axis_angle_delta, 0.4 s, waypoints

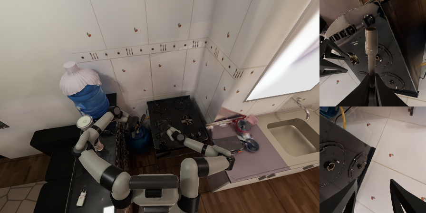R 492 -31 204, 72 49 -48, 27 43 86, 44. L 444 131 271, 7 -53 -85, 32 82 -48, 7. Camera -104 -34 1159, 63 1 -77, -2 -100 -3

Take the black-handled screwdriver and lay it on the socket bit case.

right position: -2.8 8.7 8.4; rotation: 0.41 -0.42 0.81 19.5; gripper: 4.4
left rotation: 0.84 -0.09 -0.54 0.1; gripper: 0.0
